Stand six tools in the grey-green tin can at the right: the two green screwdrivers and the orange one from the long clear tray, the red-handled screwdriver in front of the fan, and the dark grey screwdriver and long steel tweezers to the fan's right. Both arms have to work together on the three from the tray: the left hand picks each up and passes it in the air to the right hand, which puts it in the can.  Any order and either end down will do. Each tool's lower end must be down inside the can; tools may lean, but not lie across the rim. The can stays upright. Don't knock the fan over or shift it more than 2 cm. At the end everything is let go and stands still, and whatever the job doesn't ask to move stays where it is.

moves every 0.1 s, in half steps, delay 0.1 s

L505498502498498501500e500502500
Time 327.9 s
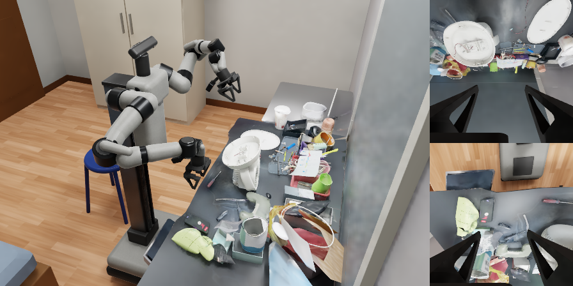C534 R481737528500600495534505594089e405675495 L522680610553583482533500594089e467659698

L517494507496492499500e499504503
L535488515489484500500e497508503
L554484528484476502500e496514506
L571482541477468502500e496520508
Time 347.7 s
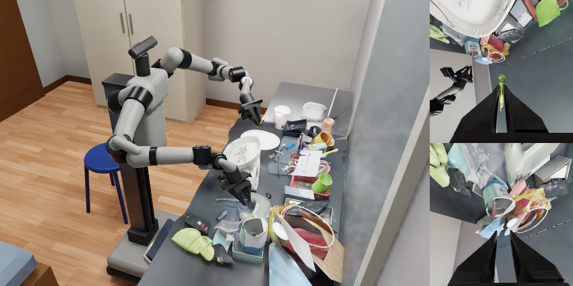C534 R528717482545586477576477560023e418671495 L544687560541555427591485539010e495671670

R515420597515462482505
R516424600516462484505
R518422600516462484500
R519420603517460481500
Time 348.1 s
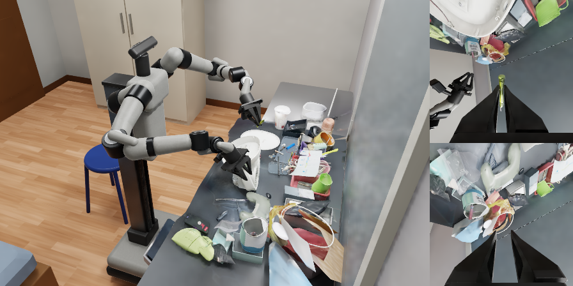C534 R530703501557582498556463574027e416666494 L544687560541555427591485539010e495671670

R521420609517460481500
R520422612517460483500e539516508
R522418611519460483505e548520511
R521418609519460481505
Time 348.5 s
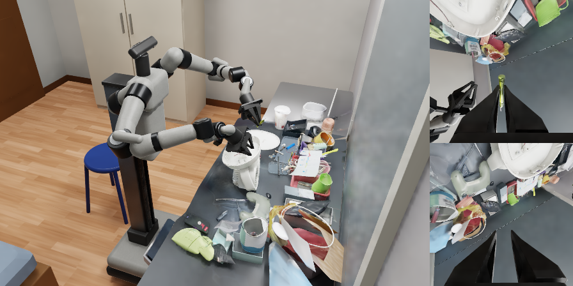C534 R534689522562575524530450581028e422667495 L544687560541555427591485539010e495671670

R519422603519462481505
R517422604517462483500
R513440578513470489500
R509454561509478490500
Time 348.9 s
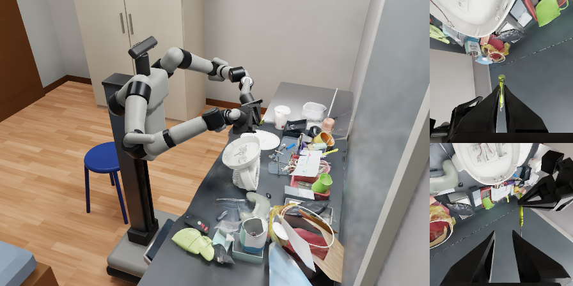C534 R538676541561564547503439579033e432669498 L544687560541555427591485539010e495671670

R504474530506488494500
R500488513503494497500
R500496500
hold
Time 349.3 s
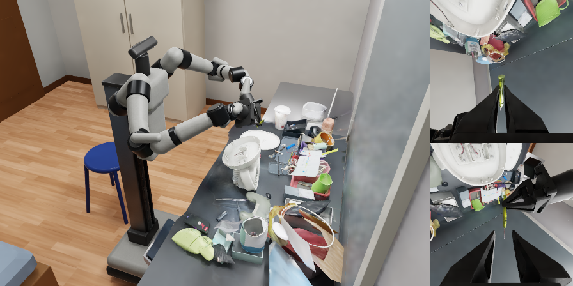C534 R538672546559560554496436576033e436669500 L544687560541555427591485539010e495671670

hold
R498496501
hold
R512506511503502503500
R527516522507504508500
R534524530507504508500
R532524531505504507500
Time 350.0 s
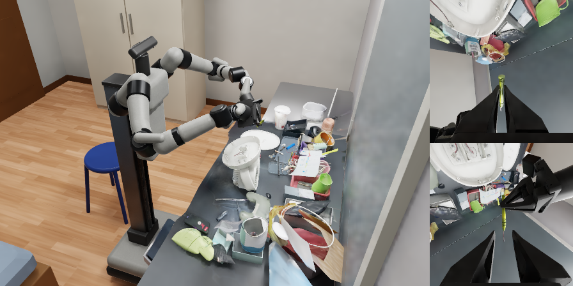C534 R541673549558560555498433574033e439670502 L544687560541555427591485539010e495671670

R528520524501504504495
R524518519501502502495
R513512508498502501490
R505506502498502501490
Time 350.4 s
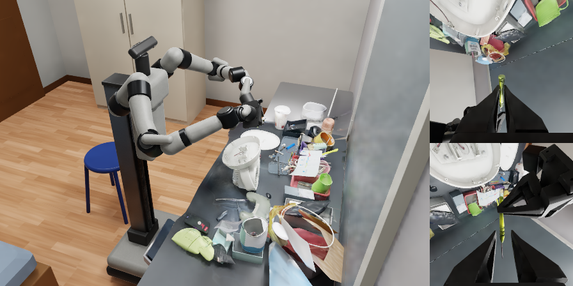C534 R546677554557560556500432573026e443672504 L544687560541555427591485539010e495671670

R501502497500502500490
R501504497498502501490
R501502497498500501492
R500500500500500500494
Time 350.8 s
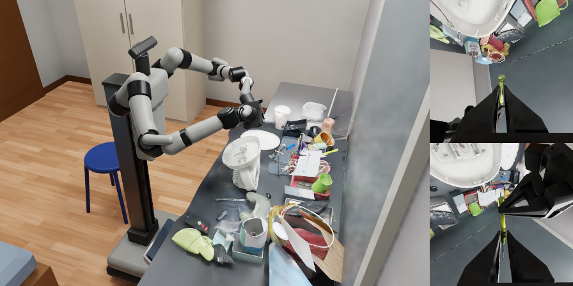C534 R547678554558560555501432574011e443673505 L544687560541555427591485539010e495671670

R501498502502500499495
R500500500500500500495
R500500500500500500495
R500500500500500500505
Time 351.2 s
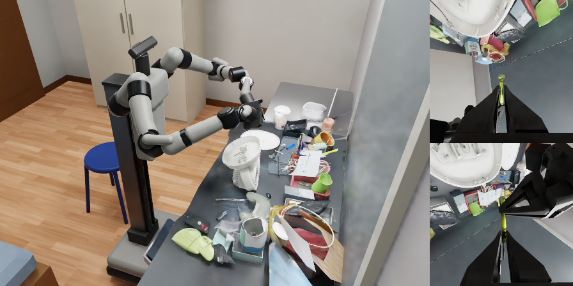C534 R547678554558561555501433574008e443673505 L544687560541555427591485539010e495671670

hold
hold
hold
L499500498500502500518
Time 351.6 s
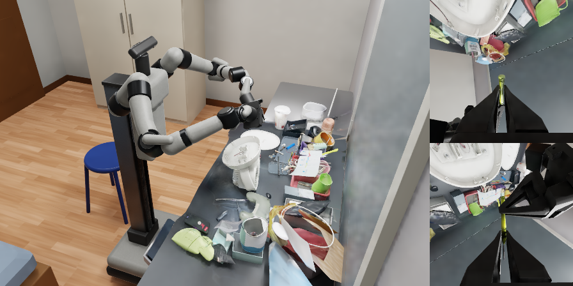C534 R547678554558561555501433574009e443673505 L544687560541555427591485539010e495671670

L499500498501502502518
L500500500500500500513
hold
hold
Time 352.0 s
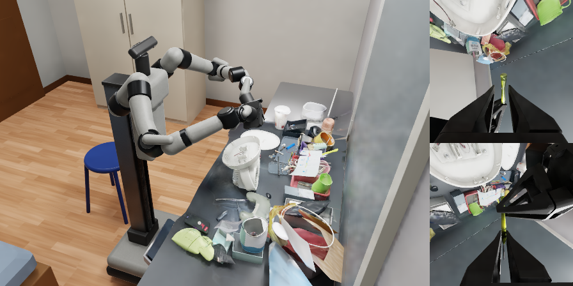C534 R547678554558561555501433574009e443673505 L544687559540555427591485538026e495671671

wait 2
L490486520
L482472540
R497500473497508503500 L497474571494484506500
R496500446494516506500 L518492593491470516500
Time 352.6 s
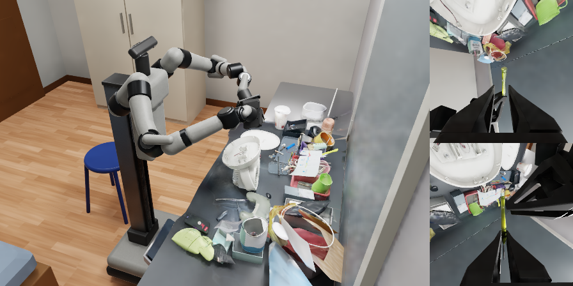C534 R547678553558561555501433574009e443672504 L542682564541554426591486540026e492668675

R493510401485528512500 L540528596489460523500e450464568
R494514373480534515500 L556542588486454526500e457466553
R492526361478538516500 L563546584486452526500
R492536361480540515500 L566550585486452526500
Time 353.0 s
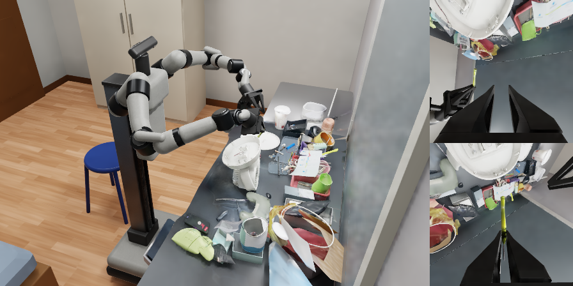C534 R546680535561570537520441578009e437668501 L549685581552554434577504563026e484662687

R487556367480540515500 L568542584483452525500
R488570369478542516500 L566542585483452525500
R485578374479540518500 L566542585484452527500
R485576378479538518500 L564540581483452525500
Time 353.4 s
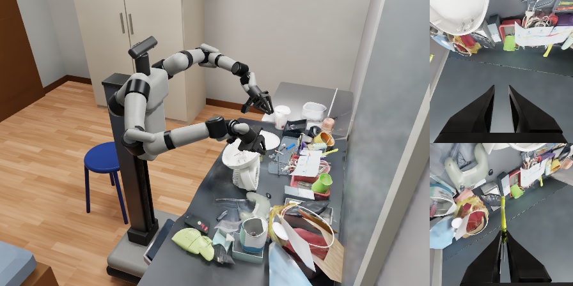C534 R545690511560579511547454576009e431666498 L563694597562557446550525583026e480661691

R484580376479540518500 L564538579483454523500
R485580378481540517500 L559542579483454525500
R484576383481538517500 L557548573485454524500
R487574390483536517500 L552550562485454524500
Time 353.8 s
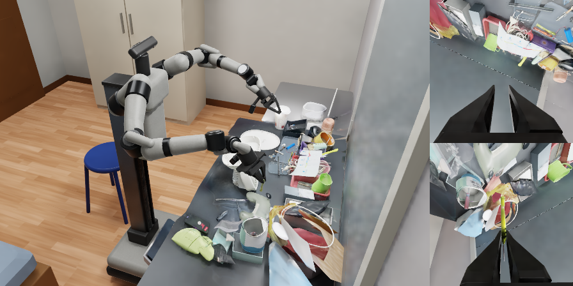C534 R542705486550585483570471565009e431668498 L576702613567563461514541590026e479662692

R492558422488526513500e523528511 L542560547481458524500
R493542445491520510500e519524510 L540566541483458523500
R498520475495510504500 L533578533483460523500
R500504489 L525582523483462523500
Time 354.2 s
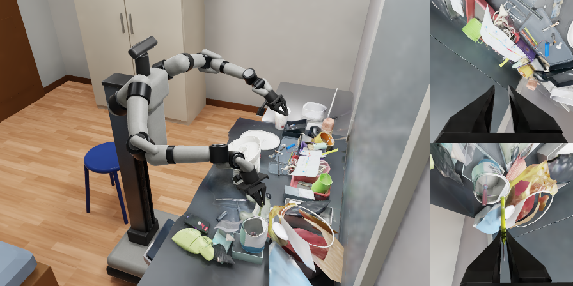C534 R541715472539587468582483554009e434672500 L586712624567570475480550584026e481669689

R498500494 L517594513483462523500
R498500494 L513600508485462522500
R497498492 L506606494485466522500
R497498492 L502608489486470520500
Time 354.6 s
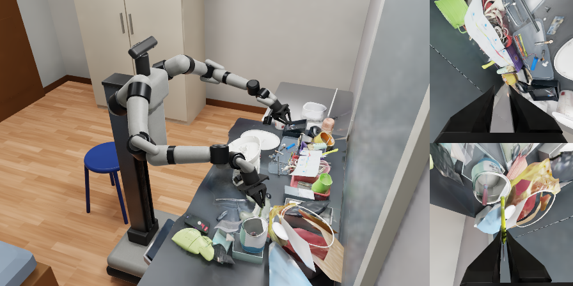C534 R541716471539587468583483554009e435673500 L591729628562577484451553569026e484680684

R498498494 L498606484487472517500
R499500496 L499604485489470517500
L498602484489470517496
L498602484489472517500
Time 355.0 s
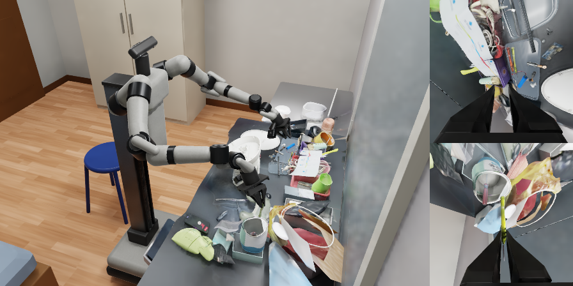C534 R541716471538586467583483553009e435673500 L592749626555583490431552551026e486692674

L497586484490478514500
L500568487491480512500
L502532493496490506500
L506504498
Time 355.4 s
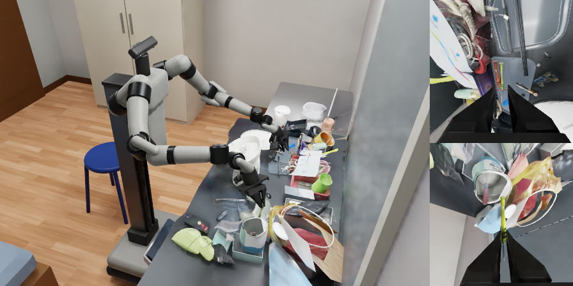C534 R541716471538586467583483553009e435673500 L590767624547588493419546537023e487699664

L506492500
L507490502
L508490504
L507490502
L507494502
L504496501
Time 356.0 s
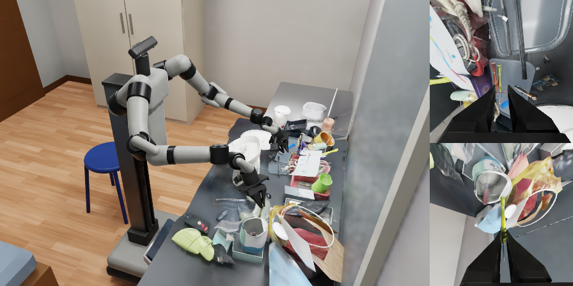C534 R541716471538586467583483553009e435673500 L591767624547588493419546536023e488700663

L503498501
hold
hold
R498524494500502500500
R499546490502504499500
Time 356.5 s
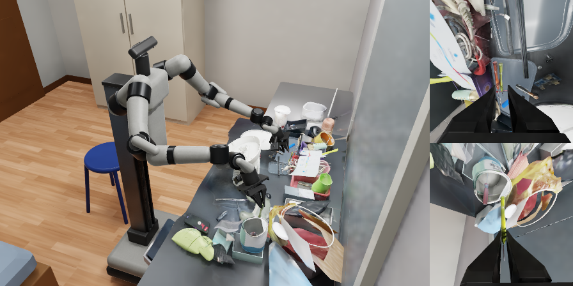C534 R541716470538586467583484553009e435673500 L591767624547588493419546536023e488700663

R498578494502504499500
R499596503
R501598508
R501600510
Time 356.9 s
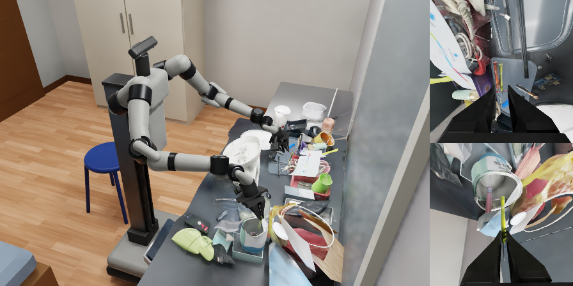C534 R540729467537586464585484550009e435678502 L591767624547588493419546536023e488700663

R502580512
R505560513
R504544511
R505536509
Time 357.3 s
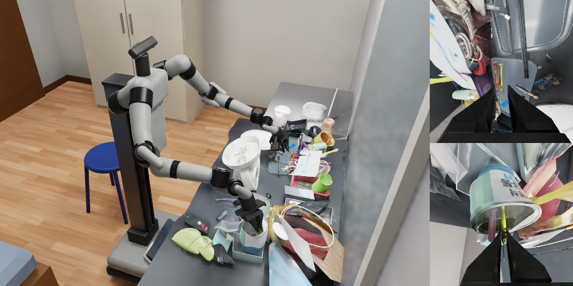C534 R540743467537586465585484550009e437684504 L591767624547588493419546536023e488700663

R504524511504498499514
R502514512504498499513
R503504509502498499509
R503504509
